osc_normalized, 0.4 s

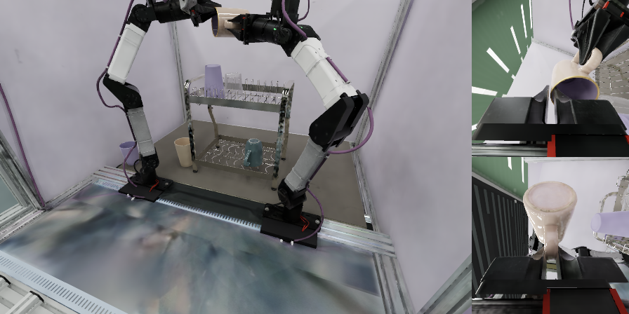R 176 -20 599, 57 81 12, 6 10 -99, 18. L 213 46 648, 37 -92 14, -23 -24 -94, 10. Camera -578 -304 584, 81 29 -51, 34 -94 0

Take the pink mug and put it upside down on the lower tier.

[-0.004, -0.004, 0.005, 0.005, -0.013, -0.012, 1.00, -0.009, 0.008, 0.019, -0.012, -0.015, -0.008, -0.20]
